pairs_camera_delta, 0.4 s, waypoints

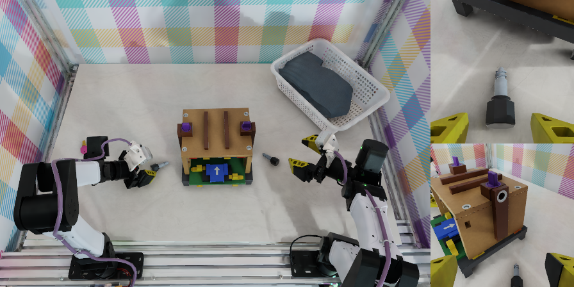R 227 23 881, -78 -39 48, 60 -70 39, 68. L -210 76 1039, 69 -3 72, 49 76 -44, 49. Camera 967, -1 -50 -87

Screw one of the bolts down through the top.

R: position x=+0 y=+0 z=+0 rotation rx=-0.1 ry=+0.0 rz=+0.0 grip=+1 | L: position x=+10 y=+3 z=+15 rotation rx=-0.8 ry=-0.1 rz=+0.1 grip=+1
